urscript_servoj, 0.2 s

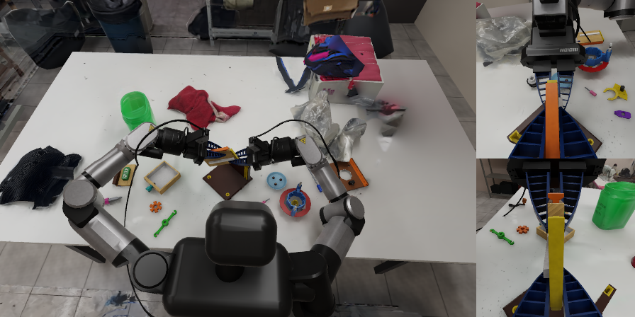R joints -65 -48 29 -79 55 -70 24, 438 22 181, -4 95 -31, 99 8 10, 12. L joints 77 139 96 -90 -17 -54 -14, 431 59 235, 10 -88 -46, -99 -7 -9, 12. Camera -130 -32 1051, 55 3 -83, 5 -100 0
servoj([-1.1313, -0.8415, 0.5091, -1.3812, 0.9679, -1.2192, 0.4107]) # right
rq_move(225) # right
servoj([1.3509, 2.4217, 1.6736, -1.5785, -0.2973, -0.9367, -0.2406]) # left
rq_move(225) # left

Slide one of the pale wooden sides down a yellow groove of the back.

servoj([-1.1366, -0.8371, 0.5102, -1.3710, 0.9647, -1.2292, 0.4033]) # right
rq_move(194) # right
servoj([1.3543, 2.4215, 1.6738, -1.5765, -0.2982, -0.9386, -0.2383]) # left
rq_move(255) # left
